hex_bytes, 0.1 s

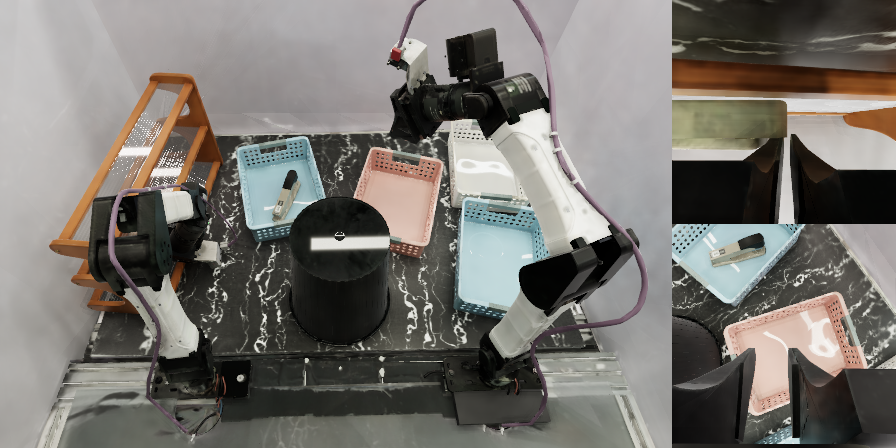R 116 499 577, -63 55 55, 59 -12 80, 27. L -451 815 470, -58 81 -7, 13 0 -99, 2. Camera 864, -1 82 57, 100 1 0

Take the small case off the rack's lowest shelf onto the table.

800800800800800800B5680F8247A37FE7F77FFFFF
